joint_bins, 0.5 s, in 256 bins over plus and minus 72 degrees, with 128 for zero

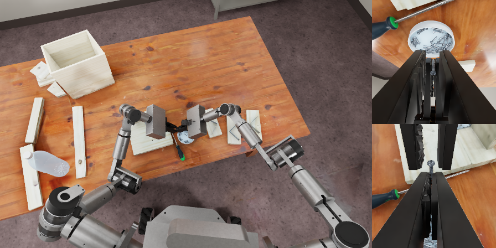R joints -18 93 72 -28 66 67 -78, 467 112 85, -9 66 -74, 99 14 0, 1. L joints 30 105 -107 -82 -24 103 -127, 461 144 98, 8 -62 -78, 99 14 -1, 14. Camera 52 52 1172, 38 3 -92, 10 -100 1

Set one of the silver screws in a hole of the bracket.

128 128 128 128 128 128 128 0 129 126 131 128 125 126 126 0
